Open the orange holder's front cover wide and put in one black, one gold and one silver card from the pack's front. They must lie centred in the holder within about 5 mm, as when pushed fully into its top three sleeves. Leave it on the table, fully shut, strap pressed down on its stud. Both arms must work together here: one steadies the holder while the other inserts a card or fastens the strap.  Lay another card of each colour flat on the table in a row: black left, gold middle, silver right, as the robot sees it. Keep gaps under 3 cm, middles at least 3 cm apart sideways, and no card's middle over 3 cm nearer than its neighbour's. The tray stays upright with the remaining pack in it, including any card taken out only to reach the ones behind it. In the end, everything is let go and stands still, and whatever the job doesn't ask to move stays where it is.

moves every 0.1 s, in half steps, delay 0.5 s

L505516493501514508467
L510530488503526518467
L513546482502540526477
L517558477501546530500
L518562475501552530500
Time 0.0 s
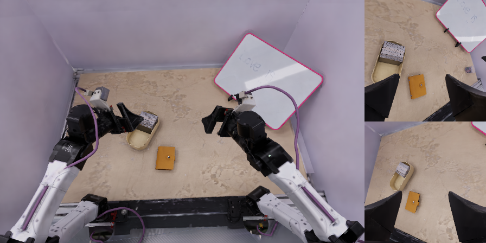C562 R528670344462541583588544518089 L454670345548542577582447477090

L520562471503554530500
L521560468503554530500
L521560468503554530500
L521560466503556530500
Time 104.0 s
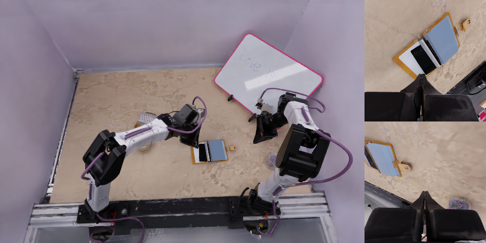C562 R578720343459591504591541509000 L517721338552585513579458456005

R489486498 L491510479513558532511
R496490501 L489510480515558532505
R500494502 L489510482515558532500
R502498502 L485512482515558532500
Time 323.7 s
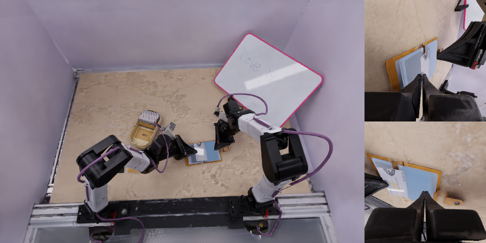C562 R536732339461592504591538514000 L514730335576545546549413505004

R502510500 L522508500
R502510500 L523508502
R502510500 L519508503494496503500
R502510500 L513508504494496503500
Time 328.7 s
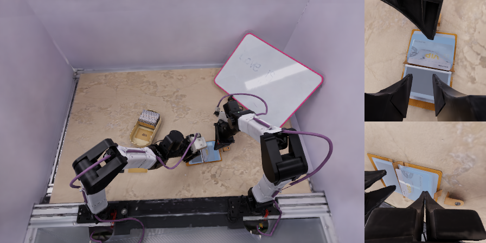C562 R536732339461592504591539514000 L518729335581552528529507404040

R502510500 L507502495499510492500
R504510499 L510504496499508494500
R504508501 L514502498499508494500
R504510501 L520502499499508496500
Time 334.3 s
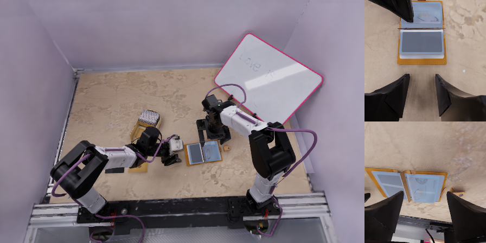C562 R531728343491599505598509515082 L498730329586550512514499401050

hold
hold
hold
R506500499
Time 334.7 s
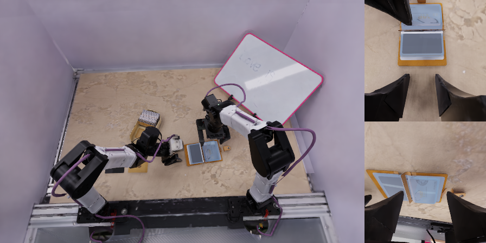C562 R531728344490599505598509515082 L498730330586550512514500401050

R512500498500502500500
R510500498
R510500498
R510510498
R510520498
R510524496
R509530494
R511532494
R511532494
R509530494
R509530494
R509526494
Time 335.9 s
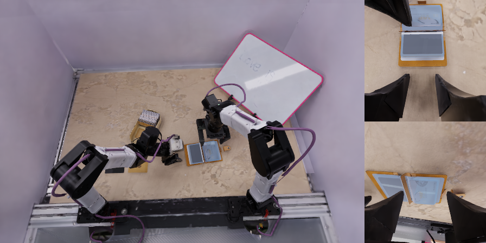C562 R531729344490599505599509515082 L498729330586549512514501401050

R509522494
R509518494
R511514494
R511514492
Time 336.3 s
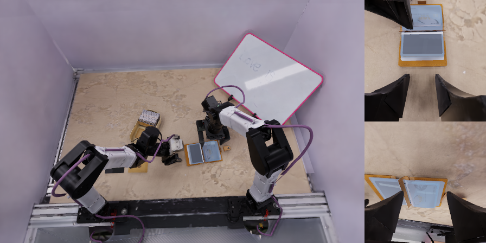C562 R531732344491599505599509515082 L498729330586549512514501401050

R509512493
R508506497500500500495
R510508496500500500495
R510506496500500500494
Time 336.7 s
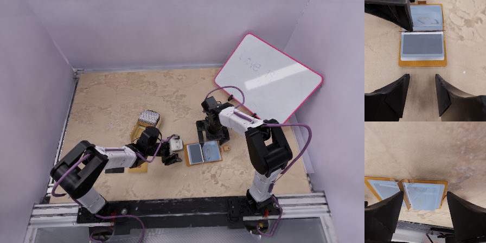C562 R531733344490599505599509515082 L498729330586549512514501401050

R508506497498500500494
R510506496498500500494
R510506496500498500494
R508506497500498500494
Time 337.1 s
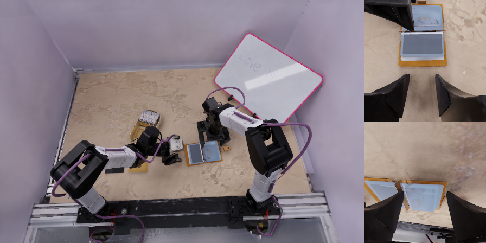C562 R532734344491599505599508514080 L498729330586549512514501401050

R510506496500498500494
R507506495500498500494
R505506495500496500494
R505506495500496502494
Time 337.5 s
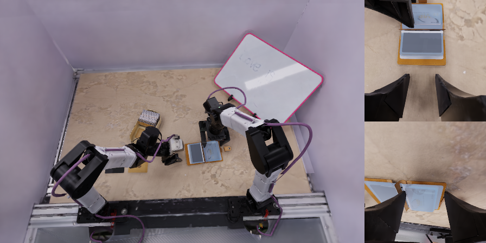C562 R533734344491599505599508513073 L498729330586549512514501401050

R503504495
R501504494
R501504494
R501504494
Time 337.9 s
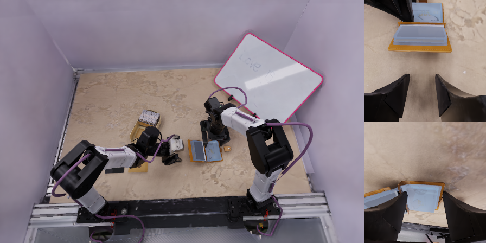C562 R534734344492600505599508512066 L498729330586549512514501401050

R501504494
R501504494
R501504494
R501504494 L527492504
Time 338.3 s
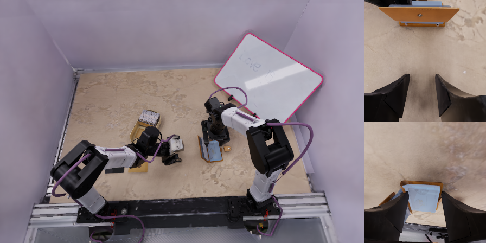C562 R534734344492600505599507512062 L498730330586549512514501401050

R501504494 L556482509
R501504494 L569476513
R501504494 L588458516
R501504494 L587450514
R501504494 L573458513
R501504494 L562468508
R501504494 L551480504496496501500
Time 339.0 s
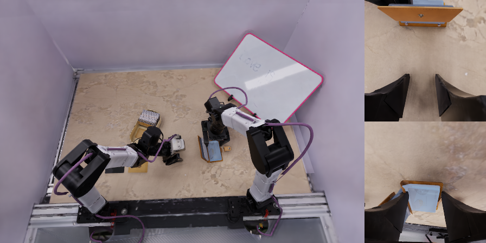C562 R534734344492600505599507512062 L501730330585550512514501401050

R501504494 L537488502494496503500
R501504494 L526488500
R503498495498496502506 L518486499
R507492495498496502506 L514486500
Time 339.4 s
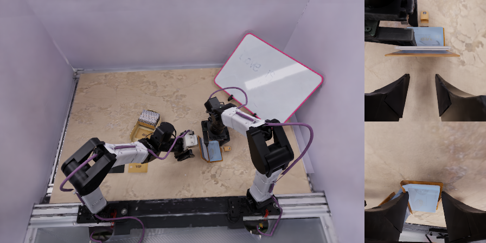C562 R534734344492600505599507512062 L513724333586549513513503401050

R507468495498496502505 L516484499
R509444494 L514484500
R528426500 L510488498
R543408505504496499500 L504496499
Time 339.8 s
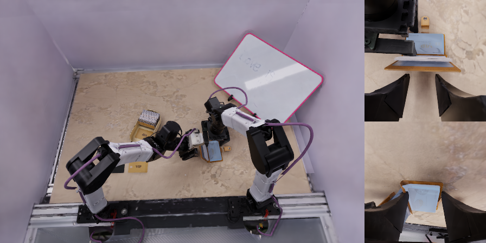C562 R534734344492600505599508512062 L517724334585550513514501401050

R564416506512496514494
R579434498517498530494
R559456491513494528487
R556478481512492535487 L517492503
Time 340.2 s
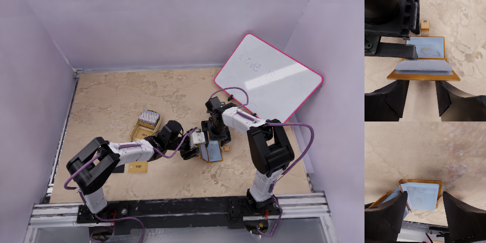C562 R535733343491600503599509511067 L518722334585550513515501401050

R546490487516488540487 L533486505
R530494487516488536487 L533486505
R528508496520490539487 L535492505
R511522504529488544487 L535500505
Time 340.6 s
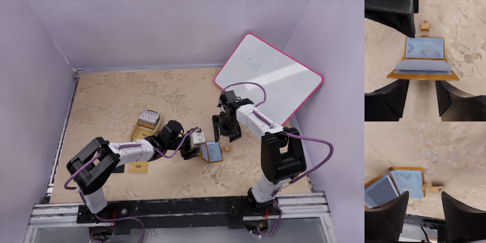C562 R547724345487599508599513507061 L519722334585550513515500401050

R499520504524488539487 L542512508
R495504509521490527487 L546518507
R482482525521486517487 L537528506
R477480522518486511487 L532534507
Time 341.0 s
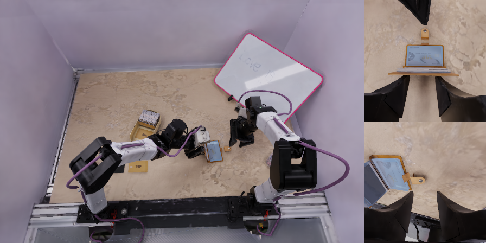C562 R558725341474596510596526503042 L524719334586549513514501401050

R482482515513488508488 L519532507
R484484513511490508491 L515526508
R485484510509492507493 L505518507
R489486510509496505495 L503514508505500493500
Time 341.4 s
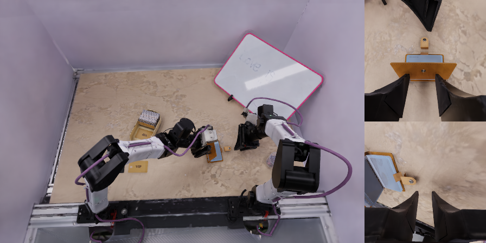C562 R561730339461591516592539505021 L531721335586550512514501401050

R495488507506498501500 L503514504505500493500
R499492506 L500520500505500493500
L493528495
L491528491
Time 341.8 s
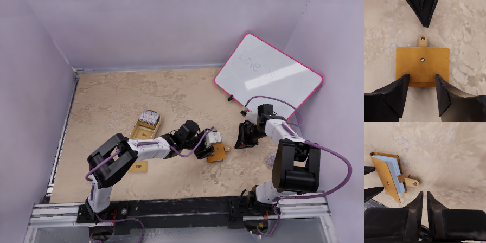C562 R560729340458589517591541509005 L533727335584553512514499401050

L490528489
L488534488
L488540486
L488544486
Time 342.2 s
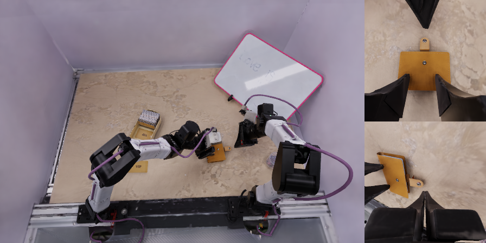C562 R558727341456588520590542513000 L534727336586549513515501401050

L486544486497500507500
L483544484495500507500
L483544482495500509500
L481544485495500509500
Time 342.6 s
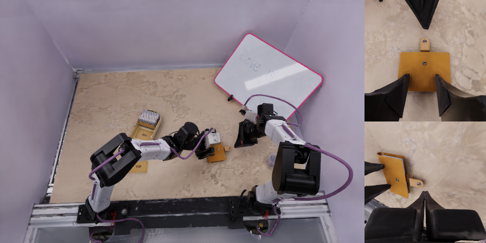C562 R558727341456588520590542513000 L534727336587547514515502401050

L481544485495500509500
L481546485495500509500
L483544484494500511500
L483544484494502511500
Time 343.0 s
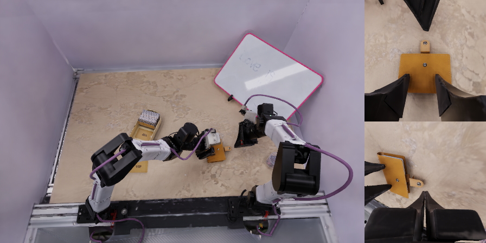C562 R558727341456588520590542513000 L535727336588546514515502401050

L483544484492502513500
L483544484492502513500
R498518498498502500500 L483544484492500513500
R496532499498504500500 L483544484492500513500
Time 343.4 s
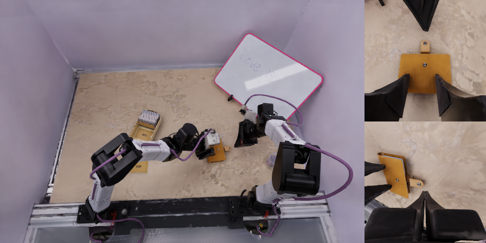C562 R558727341456588520590542513000 L535727336588544515515503401050

R496536499 L483544484492500513500
R495538493 L483544484492502513500
R496534485496504501500 L483544484492502513500
R493532483 L483544484492502513500
R485526480494502501500 L481544485492500513500
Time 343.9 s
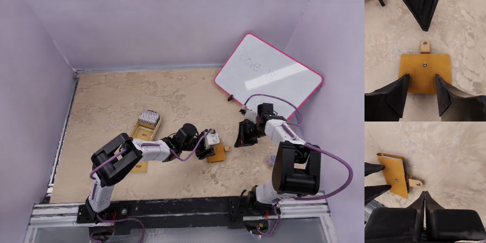C562 R559728342457588520590542513000 L535727336589544515515503401050

R475520480494502501500 L483544484492500513500
R478516479494502501500 L483544484492500513500
R487516480494504501500 L483544484492502513500
R493508479494504503500 L483544484492502513500
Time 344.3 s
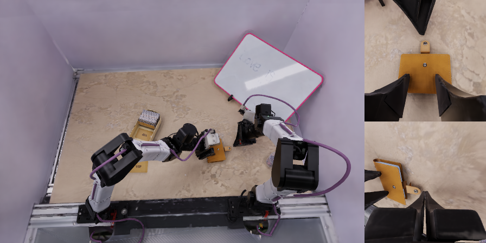C562 R558731343457588522590541512000 L535727336589544515515503401050

R488502478494502503500 L483544484492502513500
R484492476494502503500 L481544485492500513500
R480484477494502503500 L483544484492500513500
R474476476495502505500 L483544484492502513500
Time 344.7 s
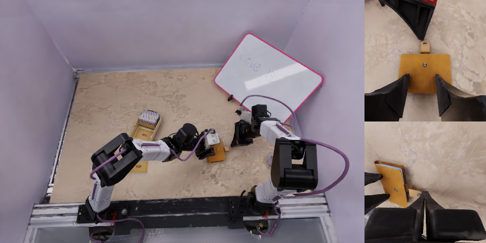C562 R555732343457588522590541513000 L535727336589544515515503401050

R466470475493502507500 L483544484492502513500
R453468473493500509500 L483544484492502513500
R443466475492500513500 L481544485492500513500
R431470473492500515500 L481544485492500513500
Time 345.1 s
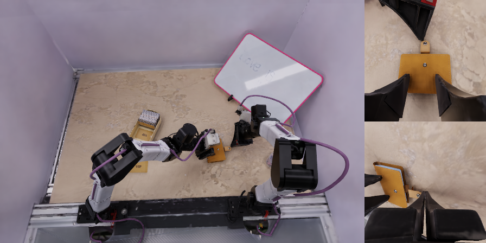C562 R555732344459589522591539512000 L535727336589544515515503401050

R422474470491500518500 L481544485492500513500
R421486464489502518500 L481544485494502513500
R430494465488502516500 L481544485494502513500
R462498476491506509500 L481542485494502513500
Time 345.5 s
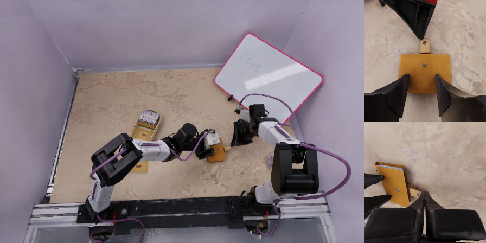C562 R555730344463590524593535512000 L535727336589544515515503401050

R475502484495506507500 L481542485494500513500
R480504487497506507500 L481542485494500513500
R482508489499504506500 L481542485492502513500
R488510486 L481542485492502513500
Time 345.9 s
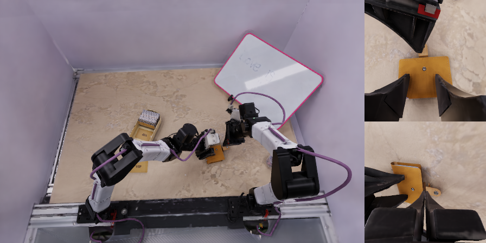C562 R543727341459589521591539515000 L535727336589544515515503401050

R494518485 L483542484492502513500
R497522484 L481542485492500513500
R498520486 L482542487492500513500
R498524486 L481542485492500513500
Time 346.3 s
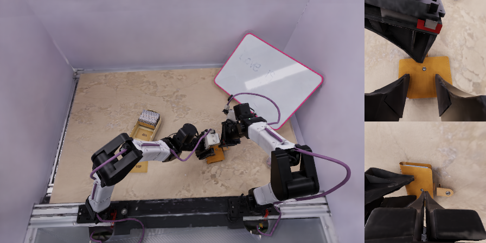C562 R540726341458588521591541512000 L535727336589544515515503401050

R500528486 L481542485494502513500
R499532482 L481542485494502513500
R499528482494500501500 L481542485492502513500
R499520482494500501500 L481542485492502513500
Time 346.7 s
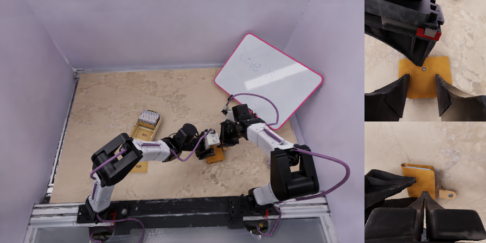C562 R539727341457588522590541512000 L535727336589544515515503401050

R499520482494500501500 L481542485492500513500
R499520482494500501500 L482542487492500513500
R499520482494500501500 L482544487492500513500
R499520482494500501500 L481542485494502513500
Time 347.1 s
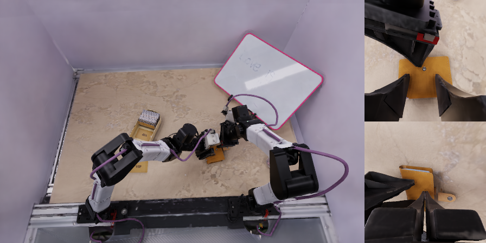C562 R539729341457587522590541512000 L535727336589544515515503401050

R499520484 L481542485494502513500
R499520482 L481542485492500513500
R499520482 L481542485492500513500
R499520482 L481542485492500513500
R499498482 L481542485494502513500
R499474482 L481542485494502513500
R518462489494498501500 L481542485492502513500
R538452494494496501500 L481542485492502513500
R558456507498492502500 L481542485492500513500
R572470507500490502500 L482542487494500513500
R575486500500486502500 L482542487494500513500
R566496494498484502500 L481542485492502513500
R547500490496484503500 L481542485492502513500
R529508491499484504500 L481542485492502513500
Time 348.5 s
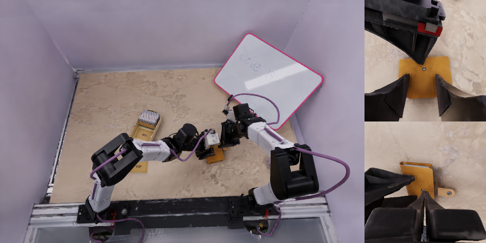C562 R542725342458588520591541510000 L535727336589544515515503401050

R515514492501484504500 L482542487494500513500
R509520494501488504500 L482542487494500513500
R509522494501490504500 L481542485492500513500
R508518497501492506500 L481542485492502513500
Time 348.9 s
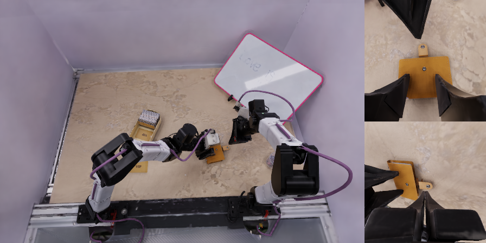C562 R553724343458589520591540511000 L535727336589544515515503401050

R503518493501494506500 L481542485492502513500
R498518490499496506500 L481542485492502513500
R494520489499496504500 L481542485492500513500
R494522487 L482542487494500513500
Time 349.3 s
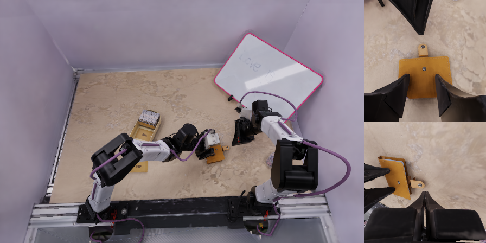C562 R556727343458589517590540516000 L535727336589544515515503401050

R494520487 L482542487492500513500
R494514487 L481542485492502513500
R496510486 L481542485492502513500
R496508485 L481542485492502513500
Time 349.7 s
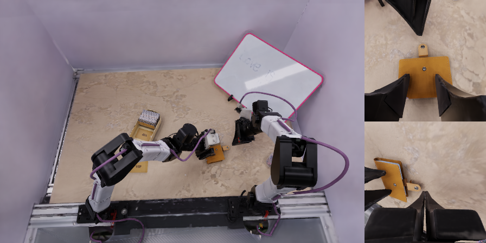C562 R556729344457589517590540517000 L535727336589544515515503401050

R496506485 L482542487494500513500
R495506483 L482542487494500513500
R496504485 L482544487492500513500
R496502490 L481542485492502513500
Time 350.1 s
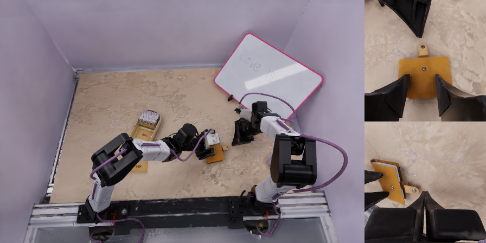C562 R556731345457589518590540518000 L535727336589544515515503401050

R497500494 L481542485492502513500
L481542485492502513500
L482542487492500513500
L482542487494500513500
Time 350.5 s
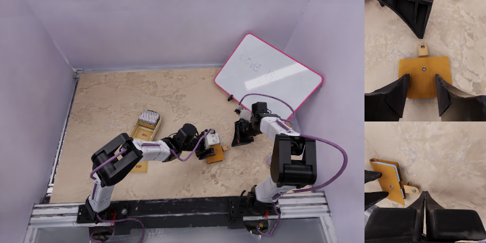C562 R556732344457589517590541517000 L535727336589544515515503401050

L482542487494500513500
R500502498 L481542485492500513500
R498506498 L481542485492502513500
R498510498 L481542485492502513500
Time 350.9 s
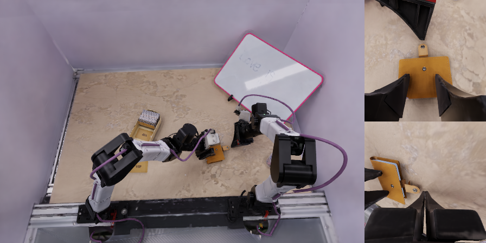C562 R556732343455588516589542518000 L535727336589544515515503401050

R496512501 L481542485492502513500
R494510503 L481542485492500513500
R491506506 L482542487494500513500
R490504504 L482542487494500513500
R489502506 L481542485492502513500
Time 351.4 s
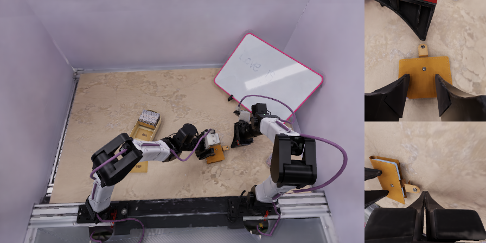C562 R556732342455588515589542518000 L535727336589544515515503401050

R493496505 L481542485492502513500
R495490507 L481542485492502513500
R495484507502506500500 L481542485492500513500
R495478507502506500500 L482542487494500513500
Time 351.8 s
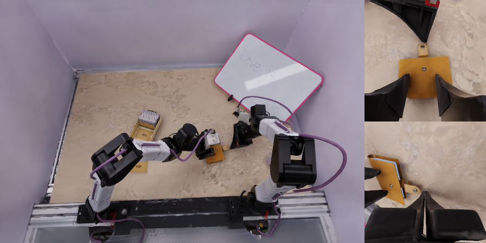C562 R555733341455588515589542519000 L535727336589544515515503401050

R491472506502506500500 L482542487494500513500
R489468506502506500500 L481542485492502513500
R489470506502506500500 L481542485492502513500
R489474508502506502500 L481542485492502513500
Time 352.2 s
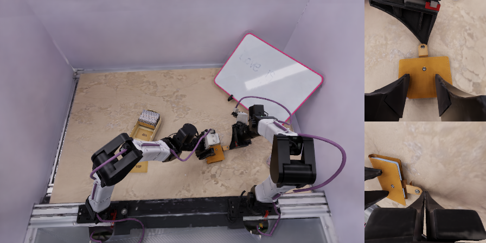C562 R554734341455588514588542520000 L535727336589544515515503401050

R491478507500506502500 L481542485494500513500
R491480507 L482542487494500513500
R491480507 L482542487492500513500
R491480507 L481542485492502513500
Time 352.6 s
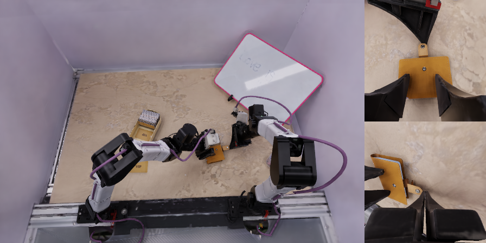C562 R553732341455588515589541520000 L535727336589544515515503401050

R491482509 L481542485492502513500
R491484507 L481542485492502513500
R495492507 L481542485492500513500
R501496506 L482542487492500513500
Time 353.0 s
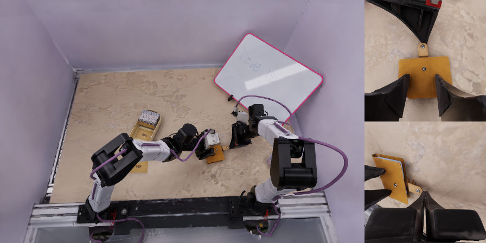C562 R553732341456588516589541520000 L535727336589544515515503401050

R505498507 L482542487492500513500
R507500507 L481542485492500513500
R505500505 L481542485492502513500
R505500505 L481542485494502513500
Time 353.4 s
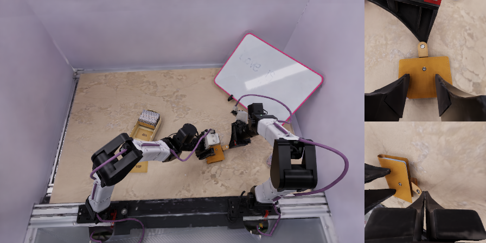C562 R552730341455588515589542518000 L535727336589544515515503401050

R505500505 L481542485494502513500
R505500505 L482542487492500513500
R503502504 L482542487492500513500
R505502503 L481542485492500513500
R504502501 L481542485492500513500
R502502502 L481542485492502513500
R502502502 L481542485494502513500
R502502502 L481542485492502513500
R502502502 L482542487492500513500
R502502502 L482542487492500513500
L482542487492500513500
L482542487492500513500
L481542485492502513500
L481542485492502513500
L481542485494502513500
